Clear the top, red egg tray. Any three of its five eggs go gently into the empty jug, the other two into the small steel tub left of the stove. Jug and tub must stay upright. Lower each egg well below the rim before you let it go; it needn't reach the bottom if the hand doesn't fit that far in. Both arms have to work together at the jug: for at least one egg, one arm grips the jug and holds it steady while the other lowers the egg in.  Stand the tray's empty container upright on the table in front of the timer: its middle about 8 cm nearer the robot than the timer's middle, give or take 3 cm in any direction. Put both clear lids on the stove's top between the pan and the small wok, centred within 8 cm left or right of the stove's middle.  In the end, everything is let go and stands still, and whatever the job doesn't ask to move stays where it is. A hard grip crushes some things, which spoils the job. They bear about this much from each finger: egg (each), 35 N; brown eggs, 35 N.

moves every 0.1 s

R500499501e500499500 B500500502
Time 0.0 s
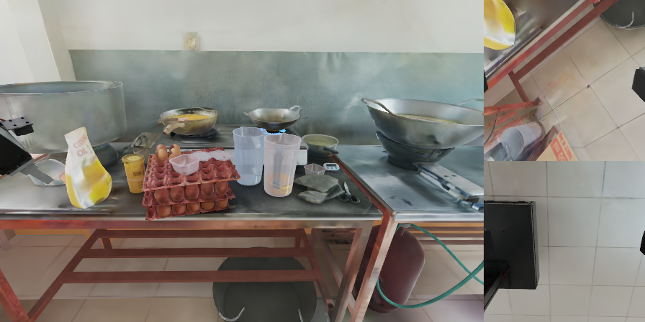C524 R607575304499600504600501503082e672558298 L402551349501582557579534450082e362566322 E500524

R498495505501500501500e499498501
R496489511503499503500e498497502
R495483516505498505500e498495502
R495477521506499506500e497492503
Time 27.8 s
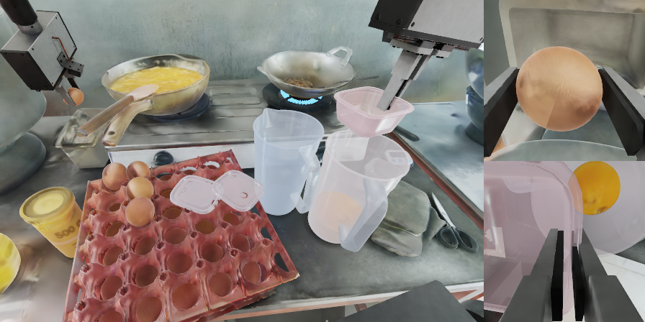C541 R553538326484599494592517534003e623463263 L394569386491596525507526404041e393498279 E482542

R556503527501513500500 L499508503
R556503528500513500500
R555504528500513500500 Le493502500
R556505528500513500500 Le493502500
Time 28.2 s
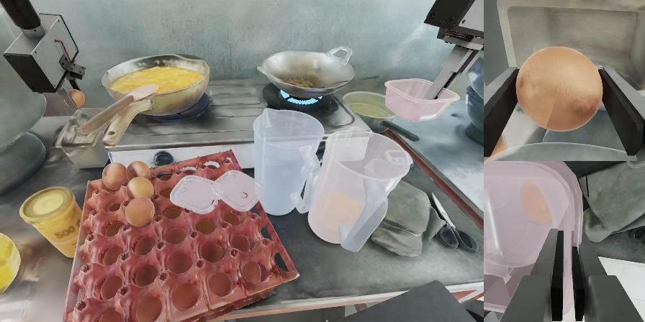C541 R578540337483599497597517516003e635468262 L394570387491596525506526404041e392499279 E482542

R556506527500513500500 L502501500
R555508528500513500500e514507501
R556510528500513500500e511506503
R556512527500513500500
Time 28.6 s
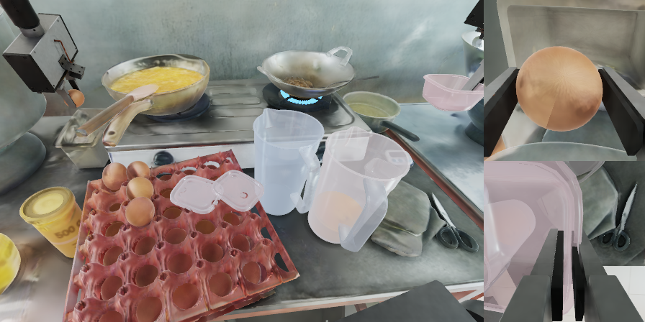C541 R602543348483598500598517497003e641471263 L394570387491596525507526404041e392499279 E482542

R555515527500513500500
R555516527500513499500
R548529523500511499500
R541542520499509500500
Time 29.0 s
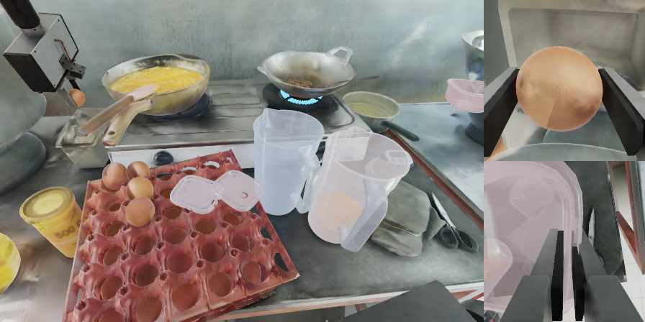C541 R624552358483598504596517480003e648475267 L394569387491596525506526404041e391499279 E482542

R524551511499505500500e511509513
R509556505e508506510
R504548500 Le494501500
R501539499 Le494502499
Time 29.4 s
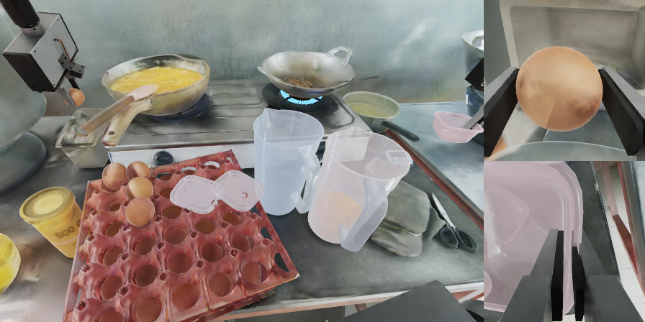C541 R629572361483598504596518477003e652478271 L394569387491596526507526404041e391499279 E482542

R500528500
R501519500
R501511501
R500504501
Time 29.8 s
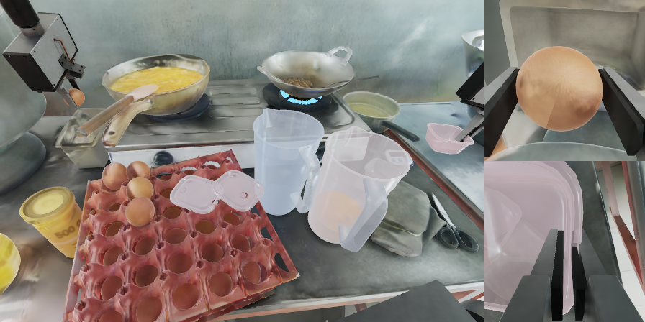C541 R629578360483598504596518477003e653480272 L394569387491596526507526404041e390499280 E482542

R501502501
R501502501
R501502501
R501503502
